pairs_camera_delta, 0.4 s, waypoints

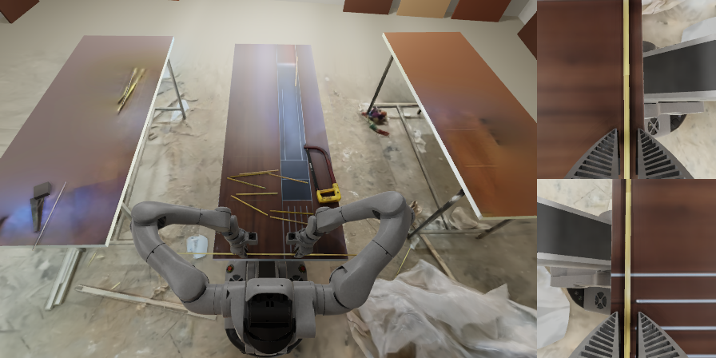R 140 373 1403, -19 56 81, 0 -82 57, 20. L -115 371 1400, 15 56 81, 0 82 -57, 21. Camera 1380, 2 -57 -82

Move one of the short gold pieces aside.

R: position x=+0 y=-32 z=-4 rotation rx=-0.1 ry=-0.8 rz=+1.0 grip=+2 | L: position x=-15 y=-32 z=-19 rotation rx=-0.1 ry=+0.6 rz=-1.1 grip=+1
